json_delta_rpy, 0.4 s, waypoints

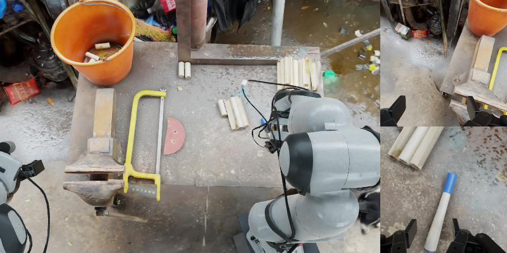R 301 -429 30, 33 13 -94, 37 -93 0, 57. L 344 355 397, 47 -2 -88, 1 -100 3, 90. Camera 3 -8 1372, 31 -10 -95, -30 -95 0

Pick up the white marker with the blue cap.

{"right": {"position": {"x": -0.2, "y": -2.2, "z": -8.4}, "rotation": {"roll": -0.1, "pitch": 0.6, "yaw": 0.0}, "grip": 0.55}}
